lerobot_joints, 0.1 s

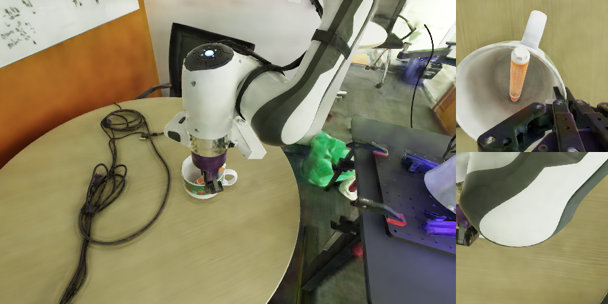R joints -16 45 27 -116 -48 152 7, 558 127 73, 3 -4 -100, -62 79 -5, 5. Camera 428 436 547, 19 -67 -71, -95 -31 4
{"j1.pos": -16.5, "j2.pos": 44.8, "j3.pos": 26.6, "j4.pos": -116.5, "j5.pos": -48.0, "j6.pos": 151.7, "j7.pos": 7.3, "grip.pos": 6}

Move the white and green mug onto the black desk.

{"j1.pos": -16.8, "j2.pos": 44.2, "j3.pos": 26.9, "j4.pos": -116.8, "j5.pos": -47.6, "j6.pos": 151.5, "j7.pos": 7.4, "grip.pos": 0}
